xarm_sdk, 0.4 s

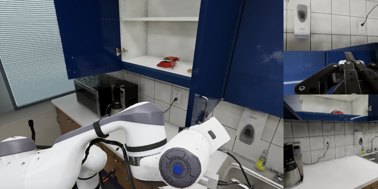R 249 -434 595, 89 24 -39, -27 96 -1, 0. Camera -252 -614 960, 67 62 -41, 68 -73 0
arm.set_servo_cartesian([249.0, -434.0, 594.6, -178.1, 67.3, -162.6])
arm.set_gripper_position(0)

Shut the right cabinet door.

arm.set_servo_cartesian([258.9, -281.4, 596.3, -180.1, 71.8, -153.0])
